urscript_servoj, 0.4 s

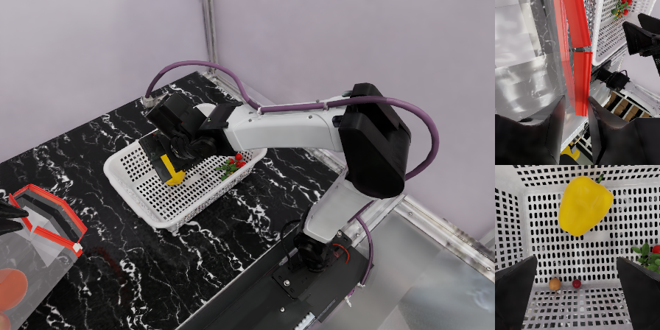R joints 25 78 54 -23 19 19, 340 -192 137, 73 -1 -68, -2 -100 0, 87. L joints -8 114 108 -71 47 -19, 363 124 206, 5 -74 -67, 6 -66 75, 25. Camera -126 2 698, 48 -42 -77, -66 -75 0
servoj([0.4388, 1.3600, 0.9483, -0.3945, 0.3241, 0.3301]) # right
rq_move(4) # right
servoj([-0.1452, 1.9846, 1.8767, -1.2400, 0.8130, -0.3249]) # left
rq_move(183) # left

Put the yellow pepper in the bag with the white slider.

servoj([0.4480, 1.3875, 0.8847, -0.3082, 0.3580, 0.3431]) # right
rq_move(0) # right
rq_move(255) # left
